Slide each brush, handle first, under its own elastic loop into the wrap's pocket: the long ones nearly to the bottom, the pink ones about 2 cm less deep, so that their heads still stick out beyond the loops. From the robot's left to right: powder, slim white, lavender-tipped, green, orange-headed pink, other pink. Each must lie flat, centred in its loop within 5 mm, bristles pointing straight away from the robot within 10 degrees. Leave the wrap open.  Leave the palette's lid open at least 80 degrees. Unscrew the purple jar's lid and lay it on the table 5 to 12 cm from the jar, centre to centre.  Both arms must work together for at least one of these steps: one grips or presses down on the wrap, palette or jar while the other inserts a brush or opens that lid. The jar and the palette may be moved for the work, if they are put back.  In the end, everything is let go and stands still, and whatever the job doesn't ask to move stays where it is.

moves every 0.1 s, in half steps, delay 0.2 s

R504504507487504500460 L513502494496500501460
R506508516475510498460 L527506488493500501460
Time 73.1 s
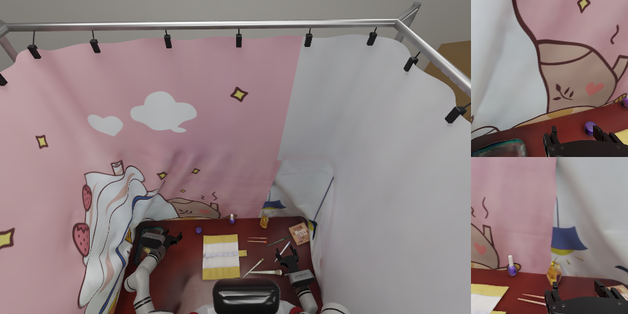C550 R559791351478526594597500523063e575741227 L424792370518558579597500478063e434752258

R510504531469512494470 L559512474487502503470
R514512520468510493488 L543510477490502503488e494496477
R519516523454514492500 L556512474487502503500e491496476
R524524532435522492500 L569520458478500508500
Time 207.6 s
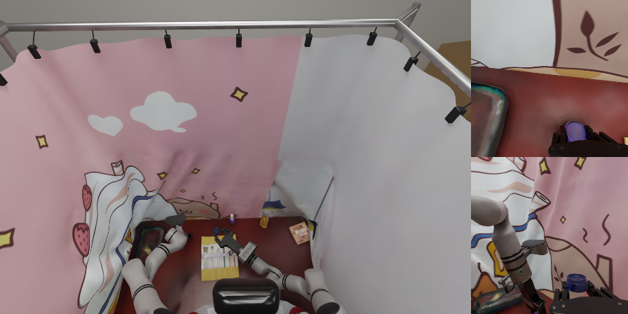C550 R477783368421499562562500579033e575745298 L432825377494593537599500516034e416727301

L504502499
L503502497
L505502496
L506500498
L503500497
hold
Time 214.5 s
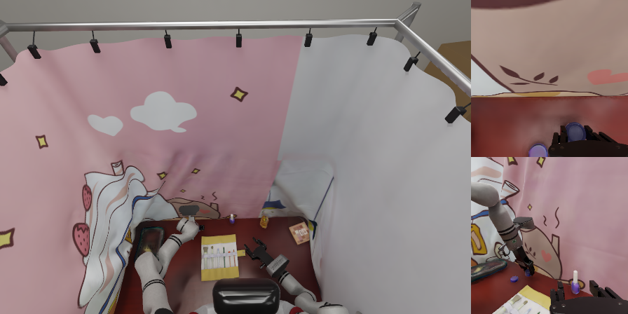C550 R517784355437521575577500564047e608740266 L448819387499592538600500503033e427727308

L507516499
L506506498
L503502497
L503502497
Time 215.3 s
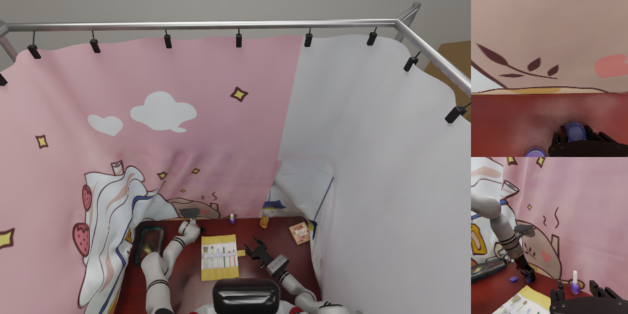C550 R517783355437521575577500564047e608739266 L448825387499592538600500503033e432729308

hold
L499502498497500500515
L499502498497500500515
L500500500500500500511
L505498503
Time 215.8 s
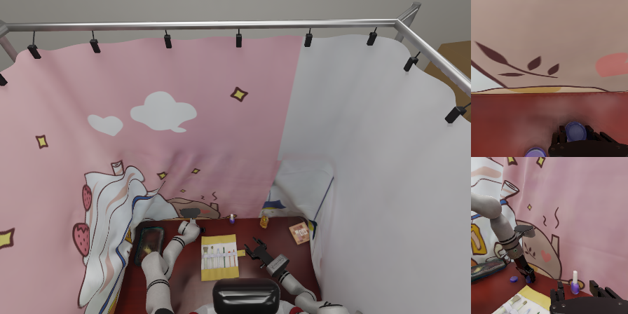C550 R517783355437521575577500564047e608739266 L448826387499593537600500503041e432729308

hold
hold
hold
L500476500
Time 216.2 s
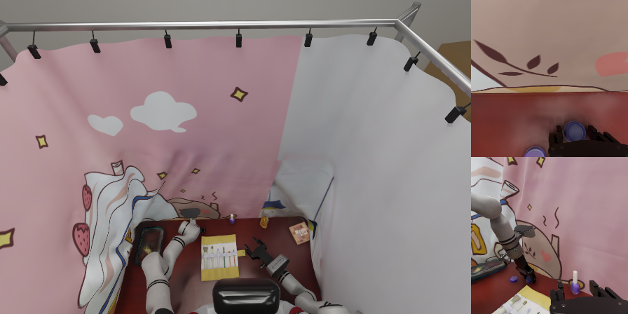C550 R517783355437521575577500564047e608739266 L448826387499593538600500502047e431729308

L502454499
L493438470
L490436432
L484446409
L484452404
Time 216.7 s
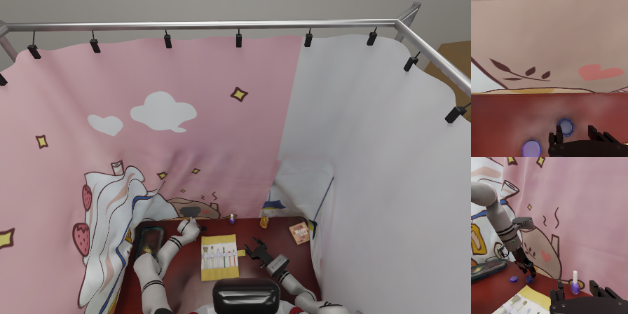C550 R517783355437521575577500564047e608739266 L451815382501592538600498502047e424728306

L487466425
L487480451e479508468
L489490478e493508482
L496498493
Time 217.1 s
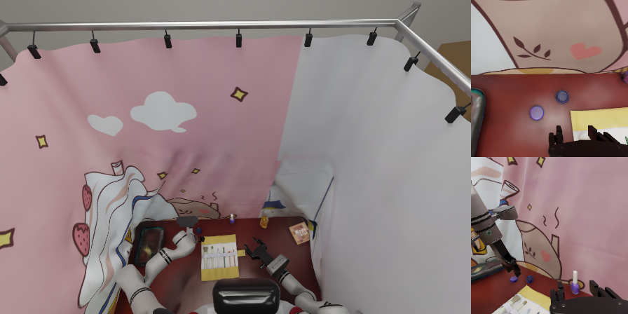C550 R517783355437521575577500564047e608739266 L450806366500593538600499502047e413728297

hold
hold
hold
hold
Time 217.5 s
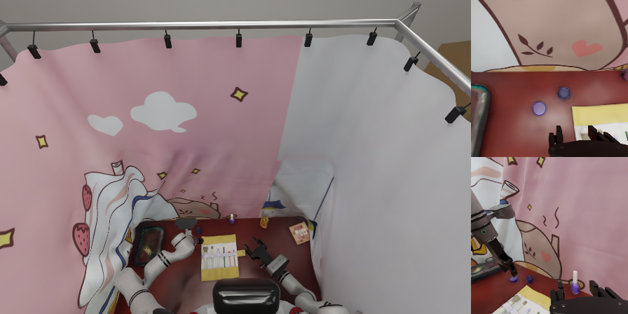C550 R517783355437521575577500564047e608739266 L449806364499593538600500502047e412729295

hold
hold
hold
hold
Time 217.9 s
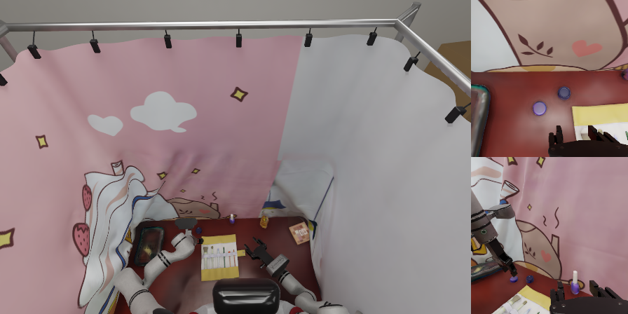C550 R517783355437521575577500564047e608739266 L449806364499593538600500502047e412729295

hold
hold
hold
hold
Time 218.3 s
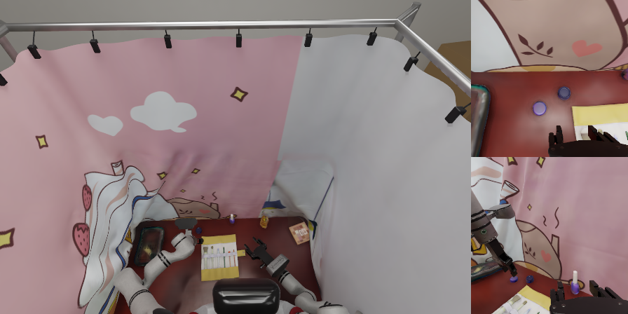C550 R517783355437521575577500564047e608739266 L449806364499593538600500502047e412729295

hold
hold
hold
hold
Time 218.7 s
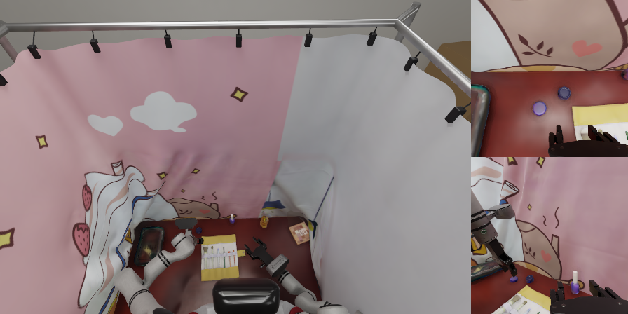C550 R517783355437521575577500564047e608739266 L449806364499593538600500502047e412729295

done
